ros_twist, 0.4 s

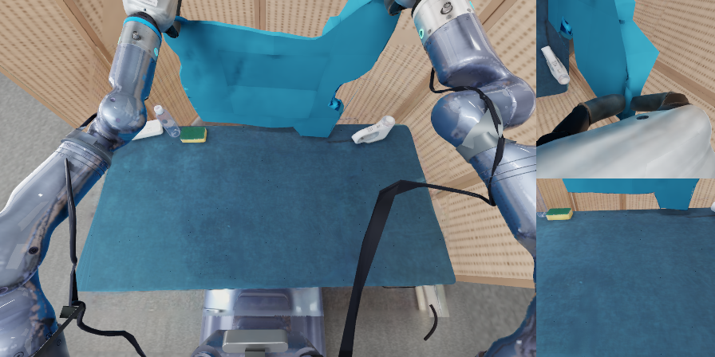R 708 -239 613, 63 -12 -77, 76 27 59, 4, tips 15 98 112, 1 107 146, -5 80 82, -21 79 76, -36 78 70. L 730 195 545, 59 -3 -81, 80 -9 59, 8, tips -12 98 116, 6 108 146, 12 75 84, 26 81 77, 40 82 66. Camera 227 -18 859, 37 0 -93, 2 -100 1

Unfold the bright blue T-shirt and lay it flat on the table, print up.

right_twist: {linear: {x: 0.000, y: 0.000, z: 0.001}, angular: {x: 0.00, y: 0.00, z: 0.00}}
right_gripper: {position: 0.000}
right_thumb: {thumb_x: 0.000, thumb_y: 0.000, thumb_z: 0.000}
right_index: {index_x: 0.000, index_y: 0.000, index_z: 0.000}
right_middle: {middle_x: 0.000, middle_y: 0.000, middle_z: 0.000}
right_ring: {ring_x: 0.000, ring_y: 0.000, ring_z: 0.000}
right_little: {little_x: 0.000, little_y: 0.000, little_z: 0.000}
left_twist: {linear: {x: 0.000, y: -0.001, z: 0.000}, angular: {x: 0.00, y: 0.00, z: 0.00}}
left_gripper: {position: 0.000}
left_thumb: {thumb_x: 0.000, thumb_y: 0.000, thumb_z: 0.000}
left_index: {index_x: 0.000, index_y: 0.000, index_z: 0.000}
left_middle: {middle_x: 0.000, middle_y: 0.000, middle_z: 0.000}
left_ring: {ring_x: 0.000, ring_y: 0.000, ring_z: 0.000}
left_little: {little_x: 0.000, little_y: 0.000, little_z: 0.000}
